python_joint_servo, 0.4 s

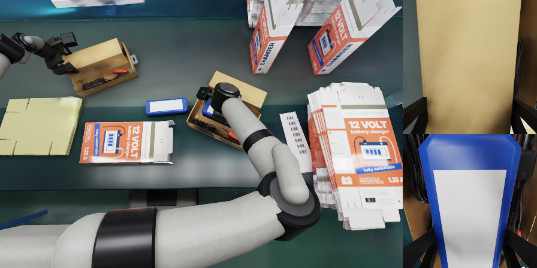R joints -49 72 -61 -104 8 44 -56, 398 -366 104, -1 -1 -100, 90 -44 -1, 64. L joints -51 27 -37 -58 -11 28 -65, 614 239 124, 20 -23 -95, -92 -39 -10, 79. Camera 130 -278 788, 26 0 -96, -1 -100 -1
right.servo_j([-0.858, 1.255, -1.063, -1.810, 0.136, 0.762, -0.975])
right.gripper.move(0.064)
left.servo_j([-0.885, 0.469, -0.651, -1.019, -0.191, 0.486, -1.137])
left.gripper.move(0.079)

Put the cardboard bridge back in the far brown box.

right.servo_j([-0.843, 1.242, -1.064, -1.798, 0.124, 0.753, -0.962])
right.gripper.move(0.052)
left.servo_j([-0.871, 0.449, -0.644, -0.988, -0.210, 0.466, -1.129])
left.gripper.move(0.069)
